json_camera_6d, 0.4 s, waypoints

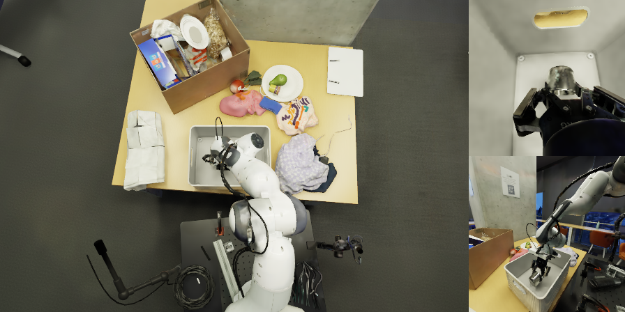R -79 18 1410, -50 23 83, 1 -96 27, 64. Camera 1428, 0 -25 -97
{"arm": {"position": [-0.079, 0.018, 1.410], "rotation": [-0.864, -0.142, -0.483, 0.006, -0.962, 0.272], "gripper": 0.064}}

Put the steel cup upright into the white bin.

{"arm": {"position": [-0.048, 0.023, 1.392], "rotation": [-0.996, -0.019, -0.090, -0.005, -0.965, 0.261], "gripper": 0.025}}
